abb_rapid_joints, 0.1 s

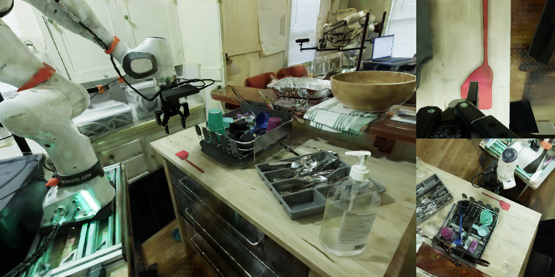R joints -23 -26 47 -161 27 140 -105, 345 115 174, 2 -3 -100, -97 -24 -1, 71. Camera 203 -671 490, 30 85 -43, 92 -38 -10
MoveAbsJ [-22.7,-25.7,46.9,-160.6,27.3,140.1,-104.6], vmax, fine, tool0;
g_MoveTo 71.0;

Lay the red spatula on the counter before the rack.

MoveAbsJ [-21.6,-25.7,45.6,-160.7,29.5,139.0,-106.8], vmax, fine, tool0;
g_MoveTo 70.3;
